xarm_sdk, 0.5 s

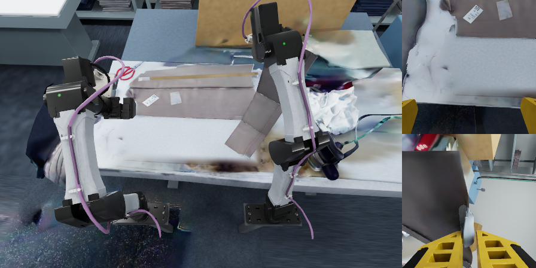R 440 -255 415, 64 -64 -43, 32 -29 90, 8. L 272 294 309, 48 1 -88, -1 -100 -1, 93. Camera -118 7 880, 47 2 -88, 1 -100 -2
right.set_servo_cartesian([440.1, -255.0, 415.3, 115.3, 1.0, 45.6])
right.set_gripper_position(77)
left.set_servo_cartesian([271.7, 294.2, 309.3, -179.3, -28.9, -0.6])
left.set_gripper_position(850)

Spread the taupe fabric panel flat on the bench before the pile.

right.set_servo_cartesian([438.1, -255.0, 415.4, 115.4, 0.8, 45.6])
right.set_gripper_position(0)
left.set_servo_cartesian([271.9, 271.9, 295.9, -180.4, -27.4, 2.8])
left.set_gripper_position(794)
